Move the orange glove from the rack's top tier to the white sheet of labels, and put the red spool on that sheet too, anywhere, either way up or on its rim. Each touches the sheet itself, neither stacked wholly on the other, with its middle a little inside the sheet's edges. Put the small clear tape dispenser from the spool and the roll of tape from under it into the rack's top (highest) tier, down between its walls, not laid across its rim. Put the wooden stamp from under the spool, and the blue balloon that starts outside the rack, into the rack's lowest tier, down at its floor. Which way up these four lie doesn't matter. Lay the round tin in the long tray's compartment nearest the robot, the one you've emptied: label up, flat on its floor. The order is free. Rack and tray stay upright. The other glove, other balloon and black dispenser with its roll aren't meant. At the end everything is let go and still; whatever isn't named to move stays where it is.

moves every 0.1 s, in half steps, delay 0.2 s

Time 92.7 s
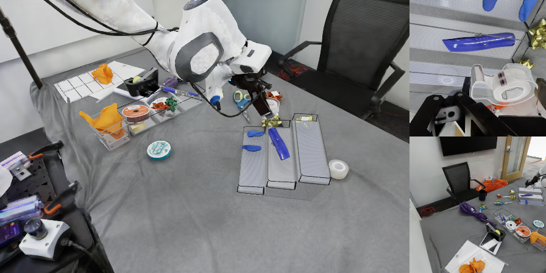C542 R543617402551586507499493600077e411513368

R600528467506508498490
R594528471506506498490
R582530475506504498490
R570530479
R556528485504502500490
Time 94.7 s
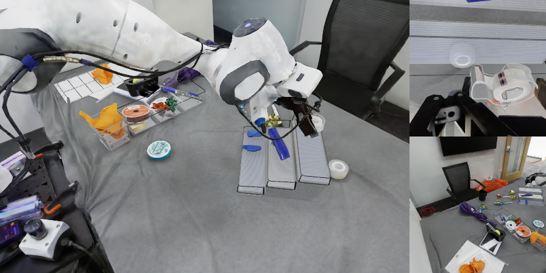C542 R568625391554584506507488599077e422542366

R500506500
hold
hold
hold
hold
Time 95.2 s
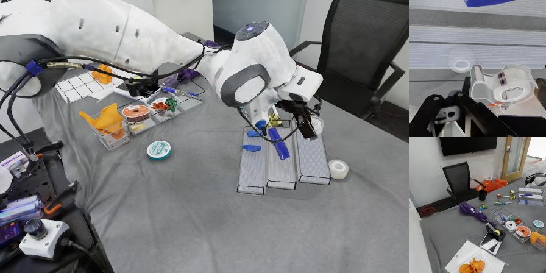C542 R568627392553584506507488599077e422544367

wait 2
R504512500
R508524500
R508532500
R510538502
R508528504
R508524504
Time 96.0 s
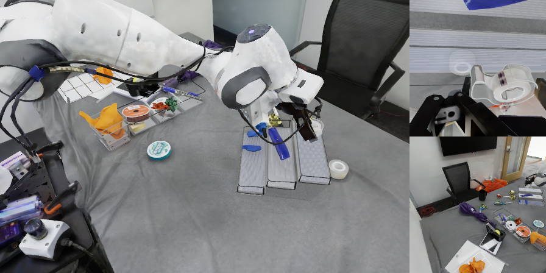C542 R568630391553585506507488599077e423547367

R508518506
R508516506
R506512504
R506514504
R506516504
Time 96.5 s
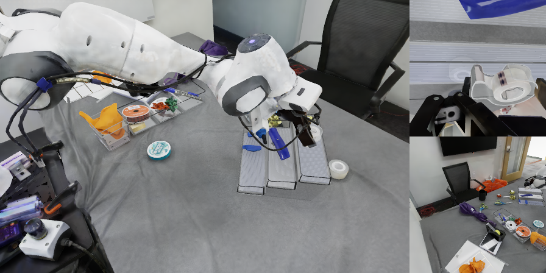C542 R569634391553585507507488599077e423551367

R506512504
R506510504
R506508504
R504506504500502496514
R504504504500502496511
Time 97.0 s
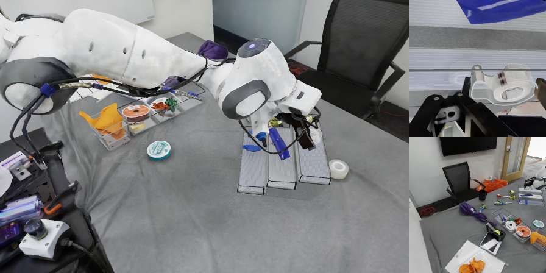C542 R569636391553585507507488599077e423553367

R504502504500502496511
R506500504500502496505
R506500504
R506500504
R504500504
